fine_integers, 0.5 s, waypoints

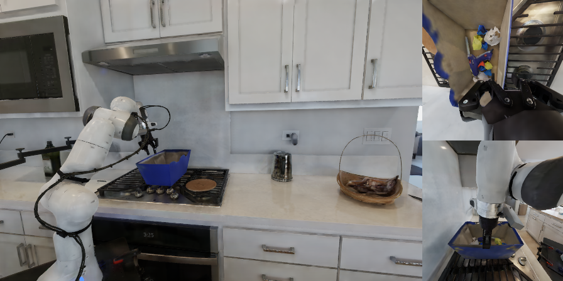R 458 542 217, 19 -8 -98, -68 71 -19, 48. Camera 51 -812 519, 54 82 -17, 83 -55 -3
45786,54203,21740,-11159,27667,-2152,4788

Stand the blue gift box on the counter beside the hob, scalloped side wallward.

46122,53919,17474,-11028,27667,-2004,4806
